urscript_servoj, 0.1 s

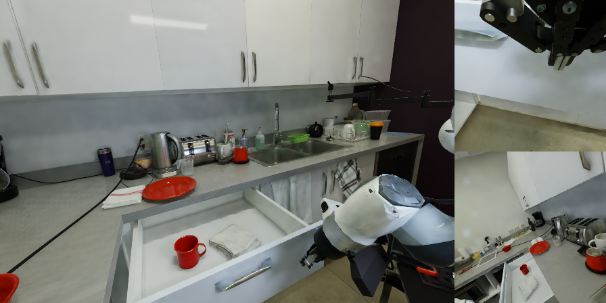R joints 95 41 -52 -150 -4 186 81, 427 225 -76, 48 -21 -85, -39 -92 1, 1. Camera 371 700 380, 51 -83 -24, -86 -50 -8
servoj([1.6665, 0.7208, -0.9052, -2.6093, -0.0635, 3.2450, 1.4065])
rq_move(253)

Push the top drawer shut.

servoj([1.5453, 0.8277, -0.8086, -2.5386, -0.0540, 3.3115, 1.4354])
rq_move(255)
